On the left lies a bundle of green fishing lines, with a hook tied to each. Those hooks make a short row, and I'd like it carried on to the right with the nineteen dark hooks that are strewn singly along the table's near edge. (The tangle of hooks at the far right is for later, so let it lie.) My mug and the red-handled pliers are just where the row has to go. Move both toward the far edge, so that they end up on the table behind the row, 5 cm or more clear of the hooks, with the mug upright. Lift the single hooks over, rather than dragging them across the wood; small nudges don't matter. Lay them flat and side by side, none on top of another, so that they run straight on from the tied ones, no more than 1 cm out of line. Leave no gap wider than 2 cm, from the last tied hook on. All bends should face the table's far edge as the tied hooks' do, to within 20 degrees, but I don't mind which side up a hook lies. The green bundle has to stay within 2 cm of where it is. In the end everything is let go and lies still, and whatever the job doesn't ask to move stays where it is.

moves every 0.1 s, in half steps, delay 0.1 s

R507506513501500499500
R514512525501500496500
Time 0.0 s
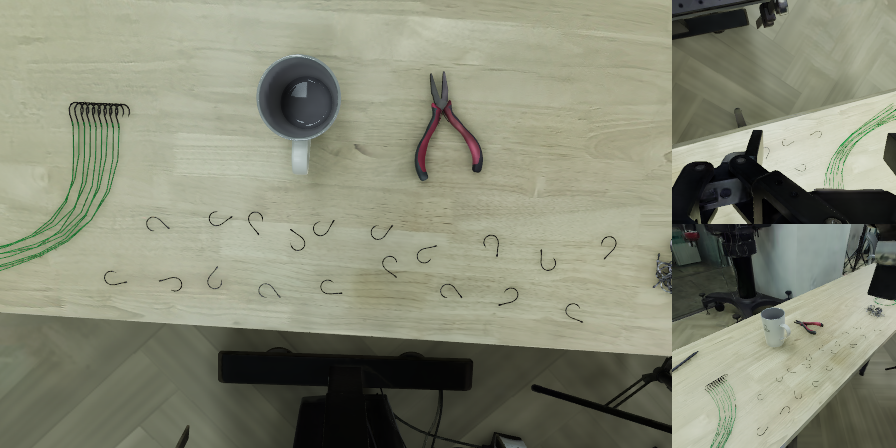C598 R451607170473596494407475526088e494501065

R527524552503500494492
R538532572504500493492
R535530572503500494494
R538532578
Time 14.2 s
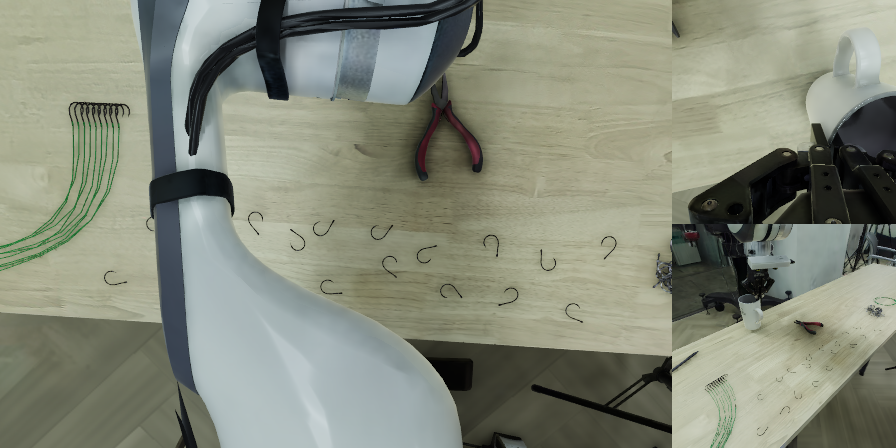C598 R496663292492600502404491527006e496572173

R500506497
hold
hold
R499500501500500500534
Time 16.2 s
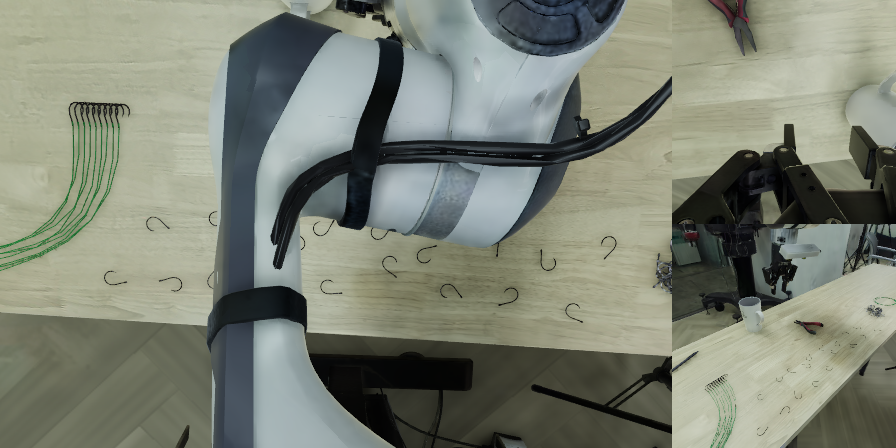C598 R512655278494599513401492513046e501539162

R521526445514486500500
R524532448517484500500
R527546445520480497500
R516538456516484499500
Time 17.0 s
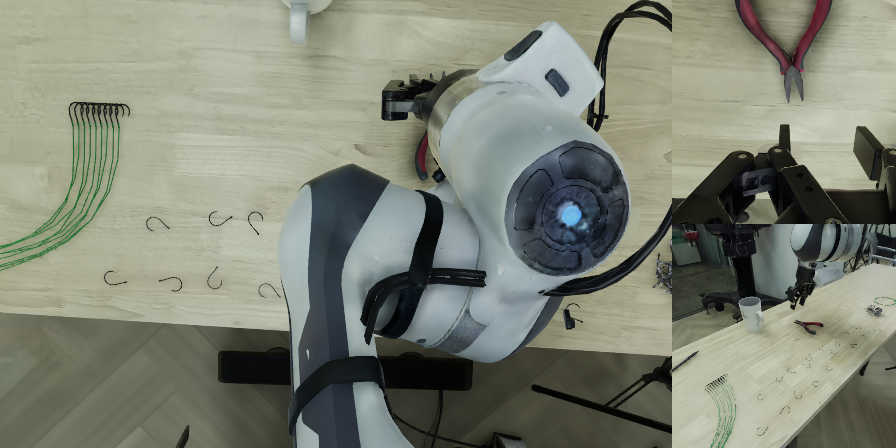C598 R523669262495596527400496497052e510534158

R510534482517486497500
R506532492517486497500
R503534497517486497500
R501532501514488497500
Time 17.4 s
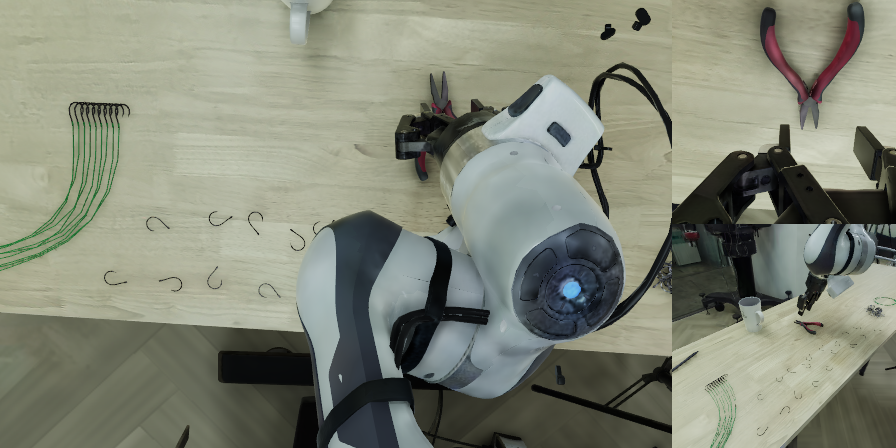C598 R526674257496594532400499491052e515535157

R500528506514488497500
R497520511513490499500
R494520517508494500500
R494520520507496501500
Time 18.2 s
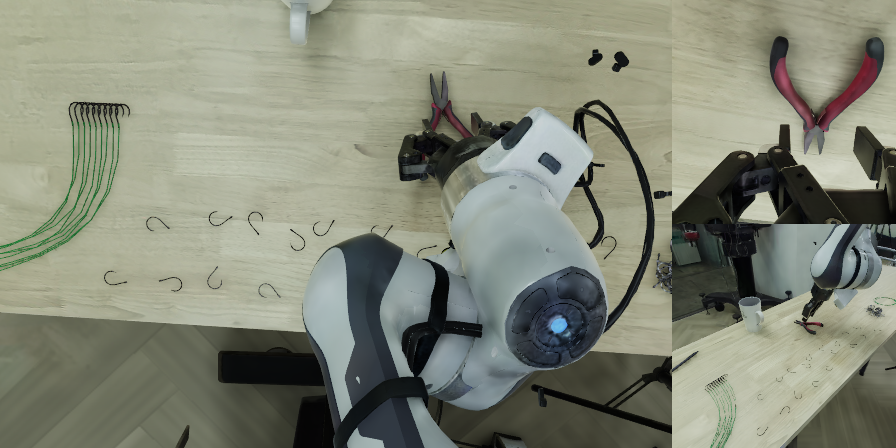C598 R527679254496593536401501487052e519538157

R494510528506498503500
R494506528506498503500
R494506528506498503500
R494506528506498500500
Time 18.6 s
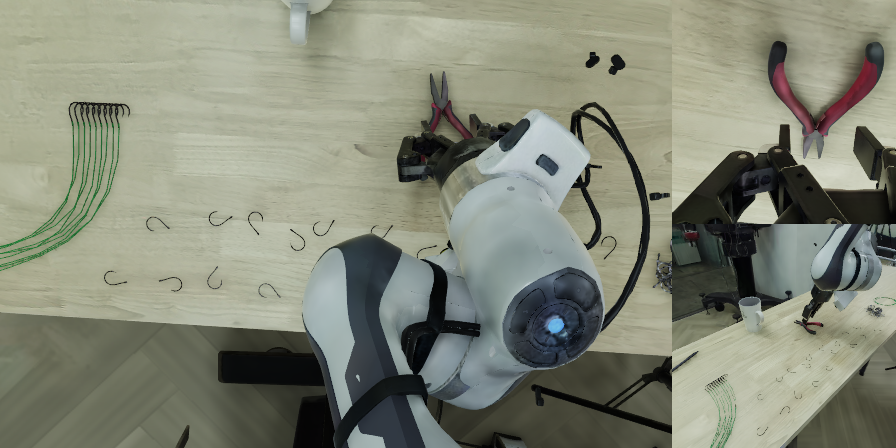C598 R526680254496593536401501487052e519539158

R497506525
R499506521
R499504513
R500502508
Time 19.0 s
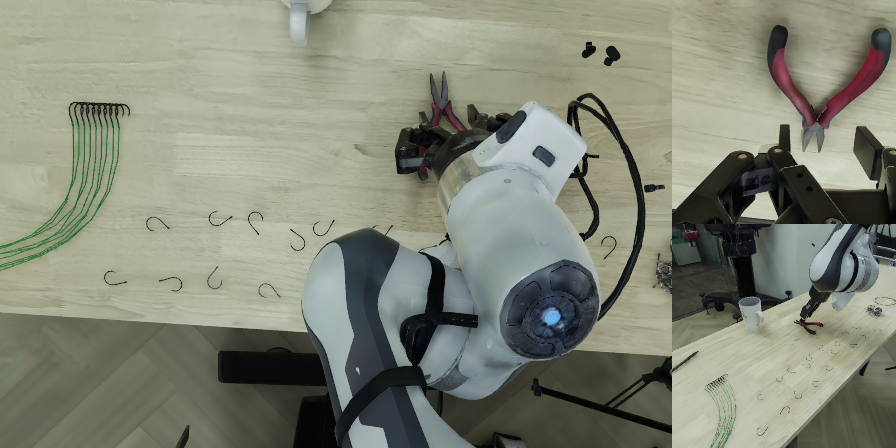C598 R526681257495592538401501485052e520540159

hold
hold
R500496497
R499498496
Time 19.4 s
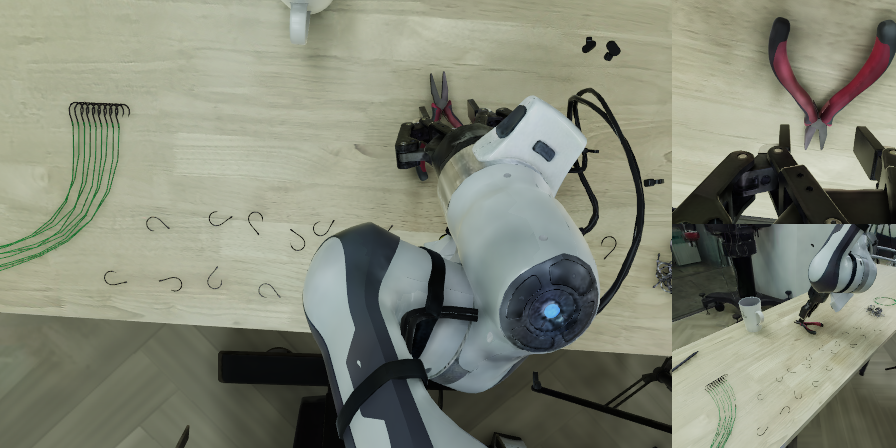C598 R526681258495592538401501486052e520541159

R499498496
R500498494
R500498494
R500498494
R500498494
R500508497
R501518499
R500524500
R501524501
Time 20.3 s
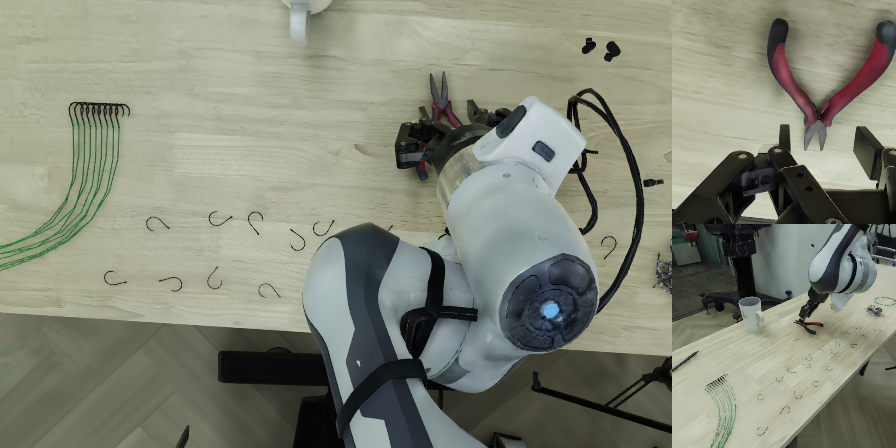C598 R526682257495592538401501486052e520542159

R503524506
R504524510
R507524513
R506522514
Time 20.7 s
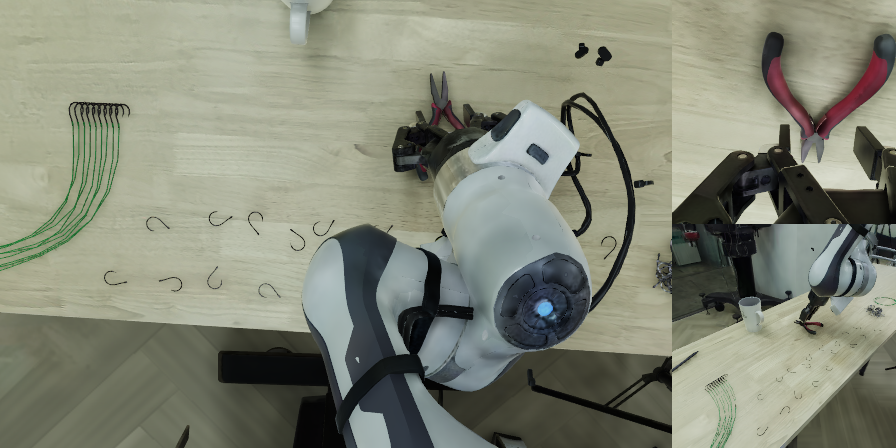C598 R525684257495593538401500486052e520543160

R507520513
R507518513
R506516511
R506514511
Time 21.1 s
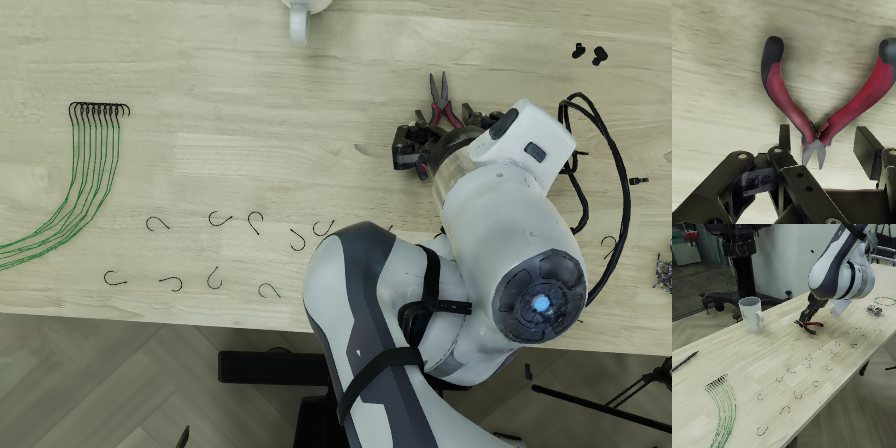C598 R526686257495593538401500486052e521545160

R506512511
R507510510
R507508510
R507508510
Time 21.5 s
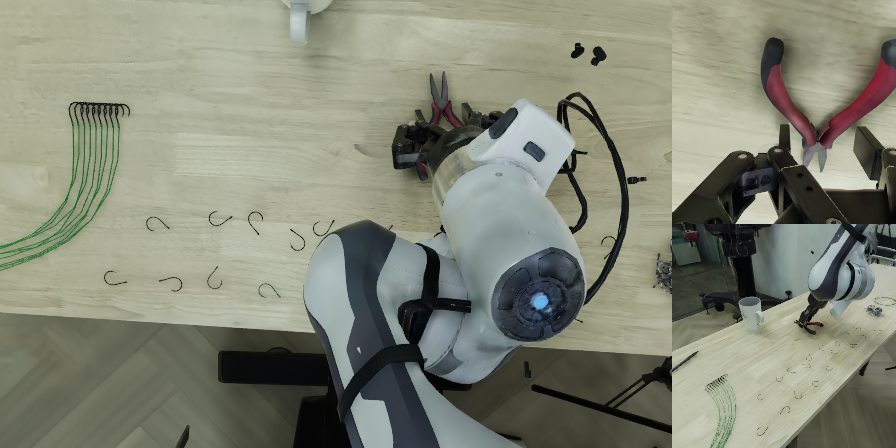C598 R526687257495593538401500486052e521545161

R507508510501500499460
R506508508500500500460
R504508504500500500460
R503504503500500500461
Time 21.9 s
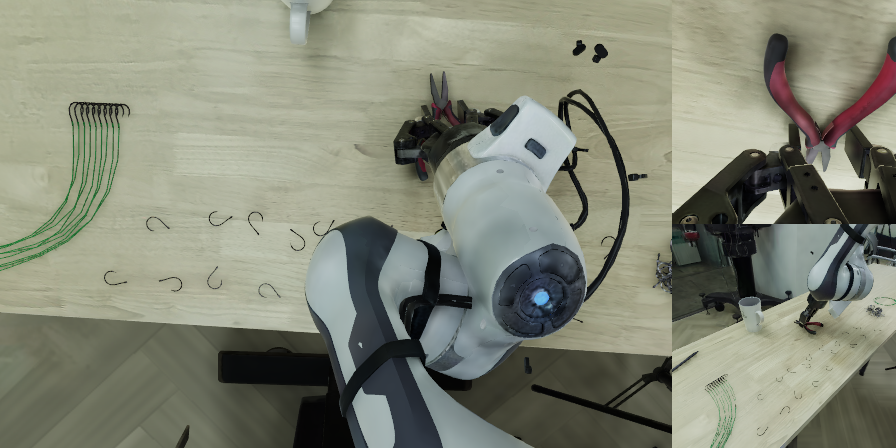C598 R526687258495592538401500486030e521546161

R501504499500498500470
R500504497500498500476
R500504497500498500476
R500504497500500500476
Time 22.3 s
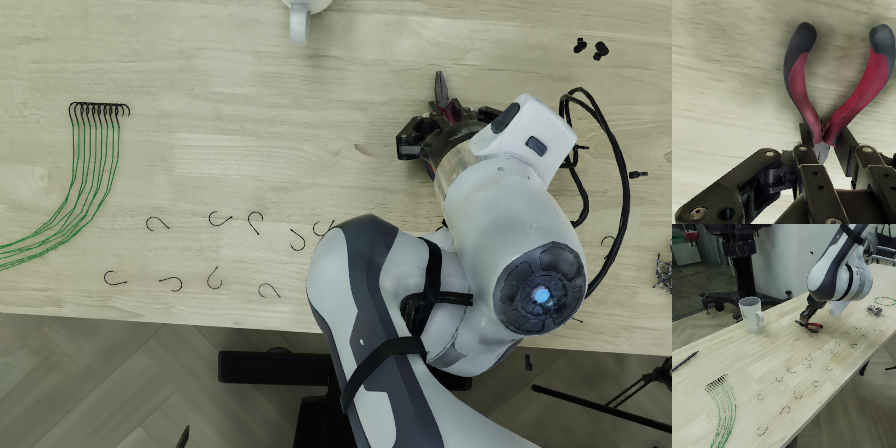C598 R526687259495592538401501486024e521547161

R500502497
R500502497
R500502497
R500502497
R500502497
R500502497
R500502497
R500486500
R501468504
R501460533
R504450561
R503448574
R500456588
R496468598
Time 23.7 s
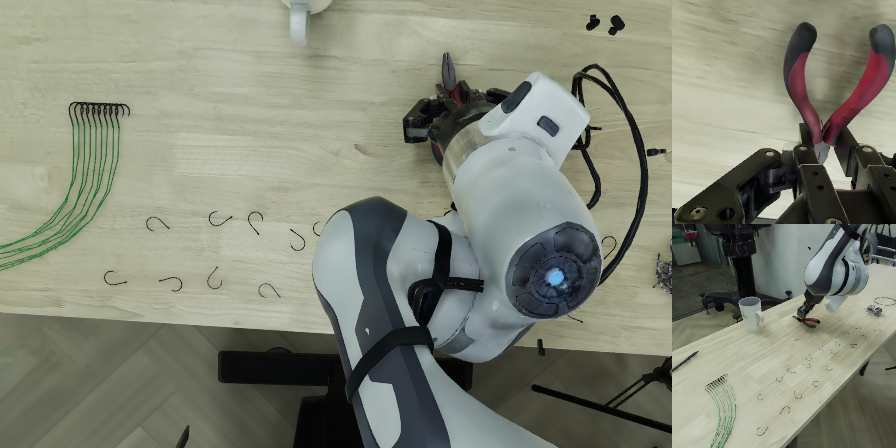C598 R528683266495592540401501485024e520548162

R494480607
R494486588
R496492592
R497494593
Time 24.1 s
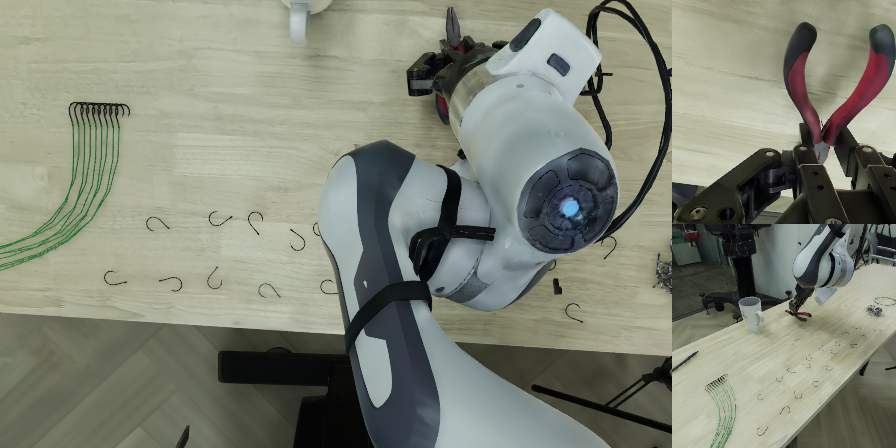C598 R528682278495592539401501485024e517553165

R499492595
R497494588
R496498578
R494498568
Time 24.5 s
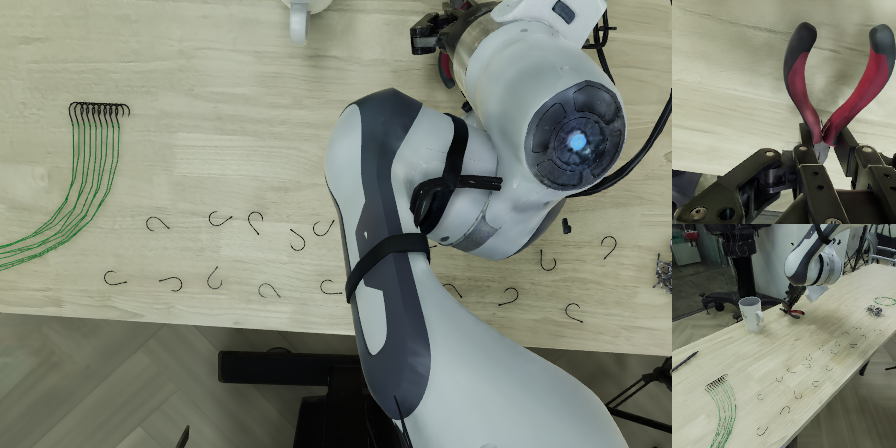C598 R529683288495592539401501485024e515562168

R494496557
R493496544
R492496534
R492498525
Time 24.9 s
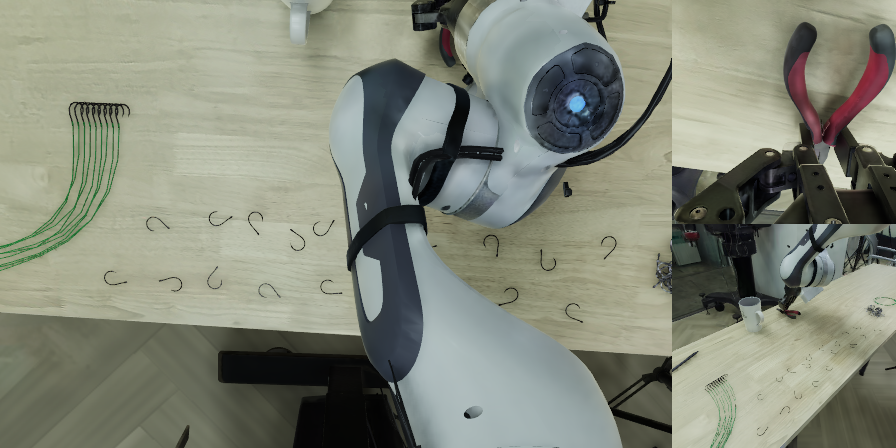C598 R530686293495592540401501485024e514569169

R490496521
R489492517
R489494514
R490496513
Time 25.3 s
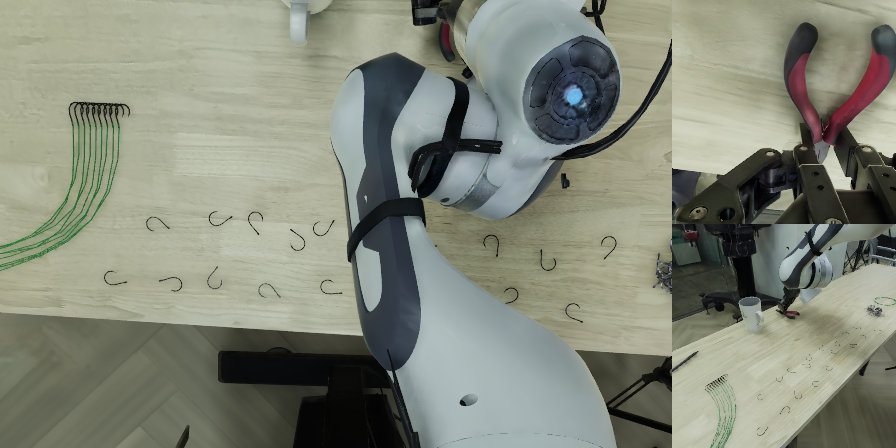C598 R530687294495592540401501485023e514571170

R489498511
R490498510
R490498510
R490500510
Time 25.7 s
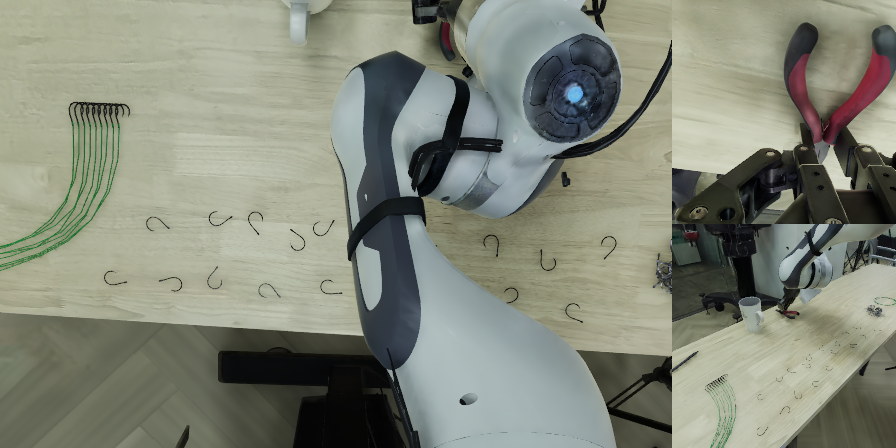C598 R530687294494592540401500485023e514572170

R490500510
R490500510
R490500510
R490500510
R490500510
R490500510
R490500510
R490500510
R490500510
R490500510
R489500508
R489500508
R489500508
R489500508
R489500508
R489500508
R489500508496502499531
R489500508496502499531
R489498508496502499531
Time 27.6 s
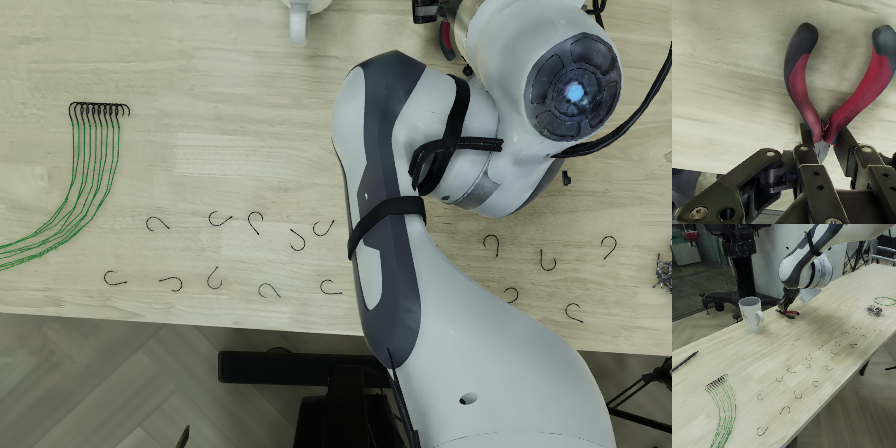C598 R530688294495592540401501485031e514572170

R489496508496502499523
R492478503496502499514
R494460500497500500505
R490446473493496499500
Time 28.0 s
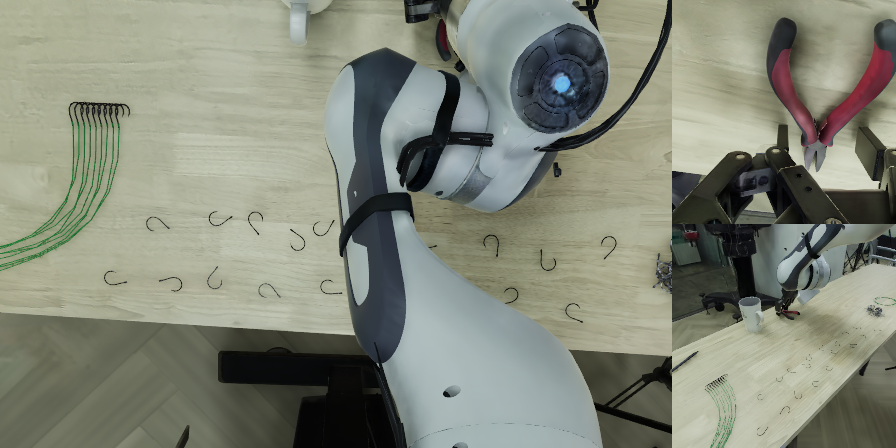C598 R528688295496592539401501486054e513572170

R486434443489492497500
R484438436489492497500
R477446410486492497500
R473454391484492496500
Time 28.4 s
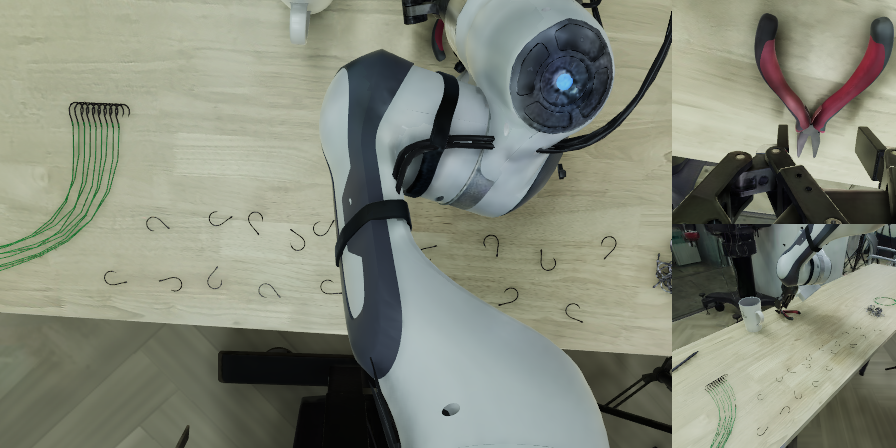C598 R527683292496593537401502484054e512566169

R470460374484490496500
R476462397489492497500
R476464394490492496500
R474466390492490494500
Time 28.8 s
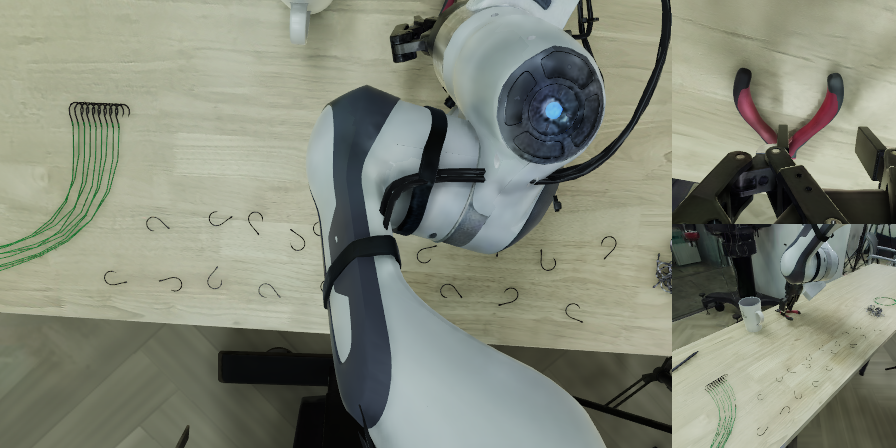C598 R524682281496595529402502481054e512555167

R470468380492488494500
R474468401494490494500
R474466398494490494500
R474464393494488494500
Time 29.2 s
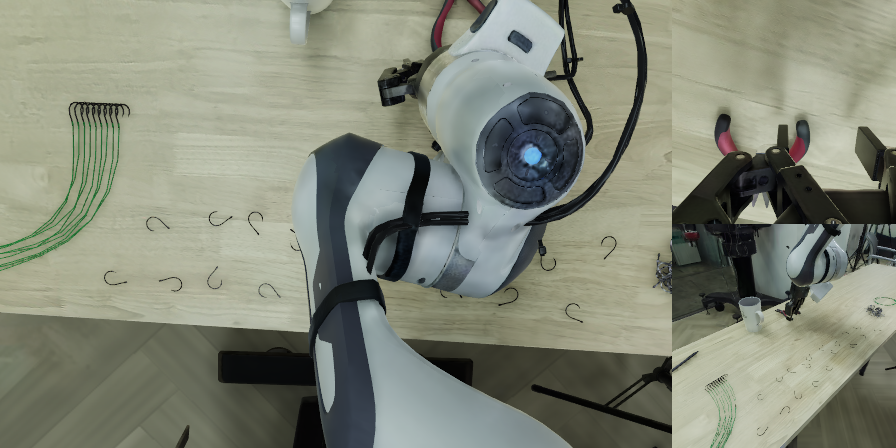C598 R521682269497597525403502478054e511547165

R470466383493486496500
R476466402496488496500
R474464401496488496500
R472464395494488494500
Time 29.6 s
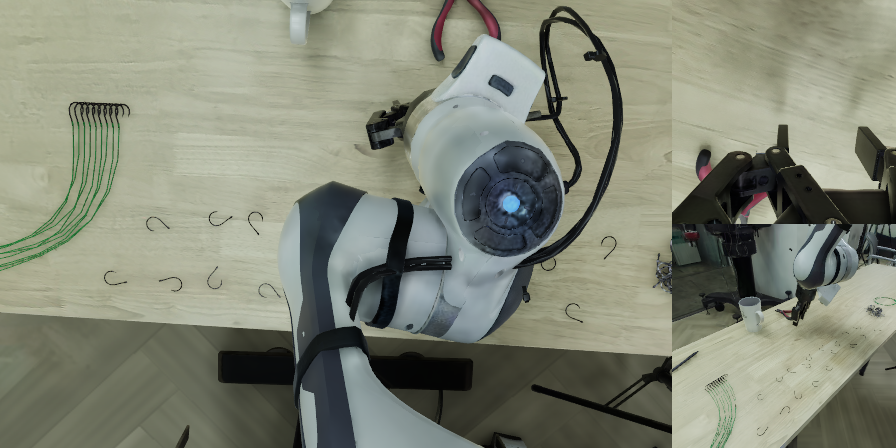C598 R519682258497598520403502474054e509541162

R469466384494486494500
R474466407496488496500
R474466401496488496500
R476466397496488496500
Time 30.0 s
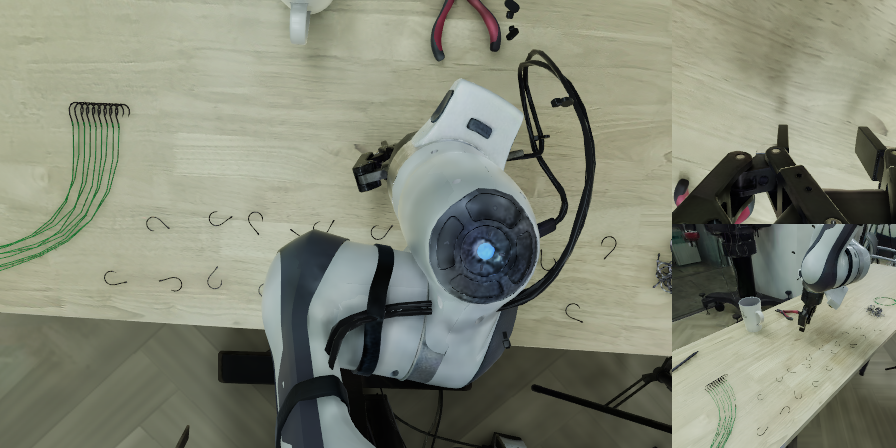C598 R515682247498599515404503470054e508535159

R473468388494486494500
R470474385493486496500
R472476393493484496500
R474476404494486497500
